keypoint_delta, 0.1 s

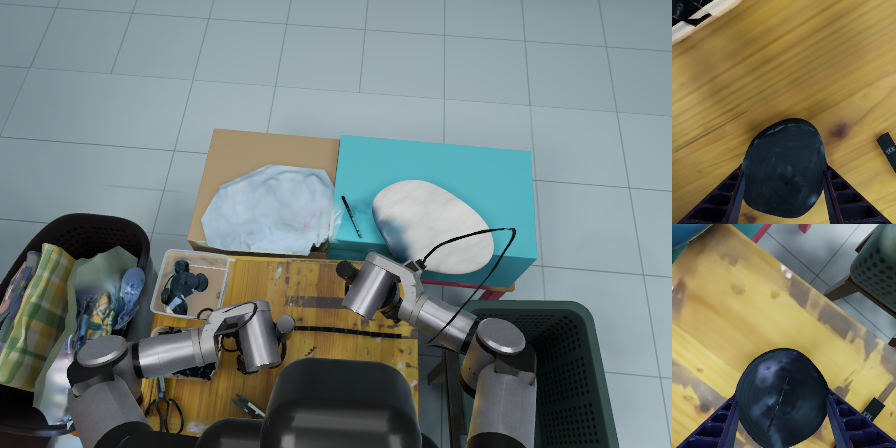R 132 1238 362, 27 94 20, 60 0 -80, 54. L -174 1240 241, -15 98 9, 53 0 85, 50. Camera 1286, 0 91 42, 100 0 0

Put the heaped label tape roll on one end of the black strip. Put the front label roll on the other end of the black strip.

R506499471512501485490501505 L520498529492500491507500506
